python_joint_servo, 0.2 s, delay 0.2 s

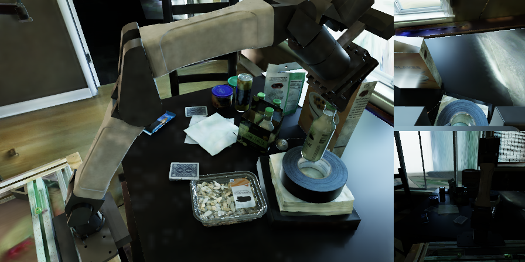R joints -18 124 133 -49 1 0, 529 -176 314, 72 -24 -65, -32 -95 0, 23. Camera 56 -397 634, 39 64 -66, 84 -54 -2
arm.servo_j([-0.318, 2.169, 2.317, -0.863, 0.010, 0.001])
arm.gripper.move(0.023)

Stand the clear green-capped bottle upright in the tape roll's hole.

arm.servo_j([-0.330, 2.141, 2.183, -0.726, 0.001, -0.002])
arm.gripper.move(0.000)
